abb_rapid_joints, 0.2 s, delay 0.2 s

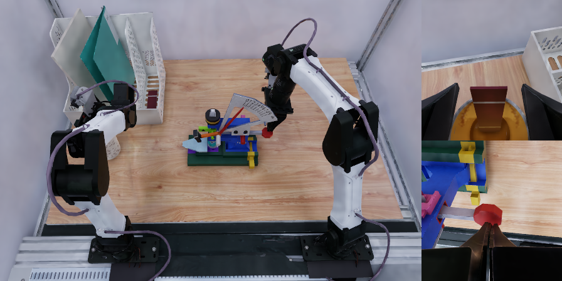R joints 21 119 114 -82 -8 23, 336 -133 146, -1 14 -99, -2 -99 -14, 0. L joints -1 95 58 -19 -72 -56, 350 452 141, 18 95 -25, 98 -19 1, 69. Camera -200 51 920, 53 0 -85, -1 -100 -1
T_ROB_R: MoveAbsJ [21.4,118.8,113.8,-82.2,-7.7,22.9], vmax, fine, tool0;
T_ROB_R: g_MoveTo 0.0;
T_ROB_L: MoveAbsJ [-1.1,95.3,58.4,-18.9,-72.2,-56.2], vmax, fine, tool0;
T_ROB_L: g_MoveTo 68.5;

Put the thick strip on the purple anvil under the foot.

T_ROB_L: MoveAbsJ [-1.0,95.3,58.3,-18.8,-72.1,-56.0], vmax, fine, tool0;
T_ROB_L: g_MoveTo 64.0;
